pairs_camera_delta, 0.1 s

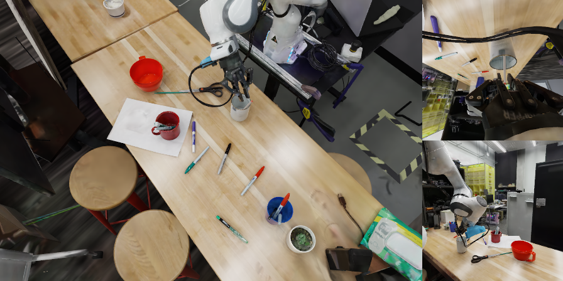R 120 -161 1010, 38 85 36, 85 -47 23, 25. Camera 962, 0 -46 -89

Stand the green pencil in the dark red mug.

position x=-8 y=-9 z=-4 rotation rx=+1.5 ry=-2.0 rz=-1.0 grip=-1
